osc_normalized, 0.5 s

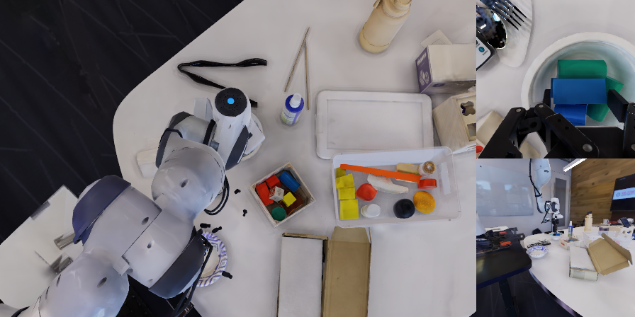R 605 167 59, 1 0 -100, 70 72 1, 72. Camera 404 -88 1428, 12 14 -98, 76 -64 0

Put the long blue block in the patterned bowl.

[-0.011, -0.002, -0.002, -0.011, 0.011, -0.004, 0.27]
